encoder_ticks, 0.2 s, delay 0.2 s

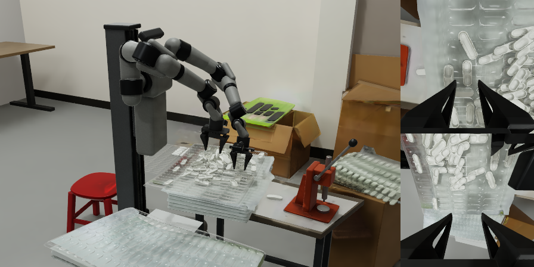R joints -97 46 -102 -111 35 43 -49, 337 -133 250, -10 -1 -100, 99 4 -10, 59. L joints -57 28 -78 -93 24 41 -36, 413 -1 126, 0 -34 -94, -100 -4 2, 44. Camera 872 -1632 899, -35 87 -34, 93 37 0
941,2567,885,781,2447,2538,1496,59,1396,2367,1163,986,2321,2514,1638,44

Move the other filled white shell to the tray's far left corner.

912,2595,874,763,2436,2525,1481,60,1417,2341,1163,1011,2309,2515,1654,45
